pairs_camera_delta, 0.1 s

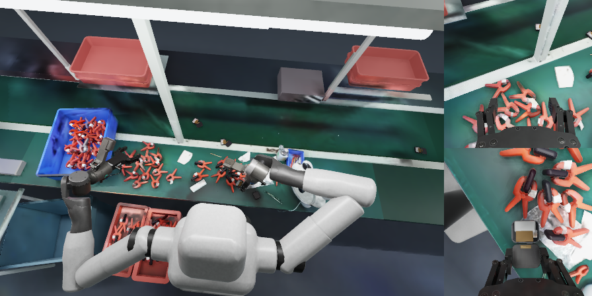R 110 178 1021, -9 36 93, 51 -78 36, 38. L -423 19 980, 37 -43 82, 88 43 -18, 72. Camera 1130, 2 -40 -92

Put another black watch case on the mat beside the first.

R: position x=+8 y=+29 z=+5 rotation rx=+0.0 ry=+0.4 rz=-0.7 grip=-10
